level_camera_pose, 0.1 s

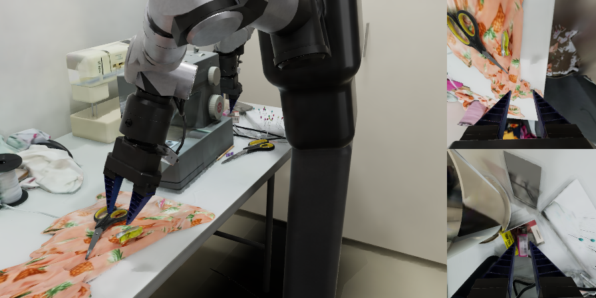R 13 542 1649, 6 95 31, 92 7 -37, 31. L -197 465 777, -27 95 -15, 80 13 -59, 49. Camera 586, 0 39 92, 100 0 0
R503635662506595531592507463031 L451616444473595485580513441049

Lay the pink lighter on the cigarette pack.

R503635663506595531593507463033 L451616444473595485580513441050
